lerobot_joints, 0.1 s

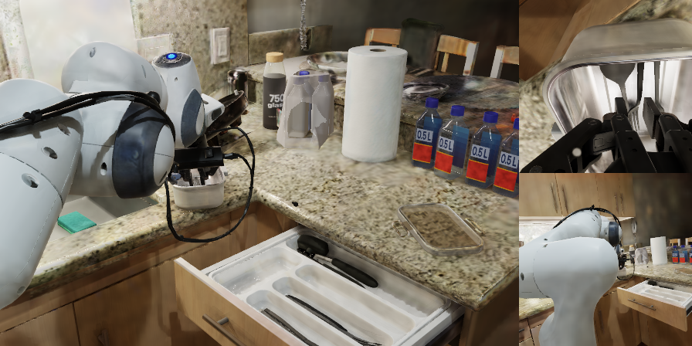R joints 34 62 5 -55 -6 141 -7, 711 533 36, 33 25 -91, -73 68 -8, 18. Camera -6 -350 553, 66 63 -40, 69 -72 0
{"j1.pos": 34.2, "j2.pos": 61.6, "j3.pos": 4.6, "j4.pos": -54.9, "j5.pos": -5.8, "j6.pos": 141.2, "j7.pos": -7.1, "grip.pos": 22}

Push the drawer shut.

{"j1.pos": 33.8, "j2.pos": 52.5, "j3.pos": 4.6, "j4.pos": -61.7, "j5.pos": -5.5, "j6.pos": 138.5, "j7.pos": -5.7, "grip.pos": 22}
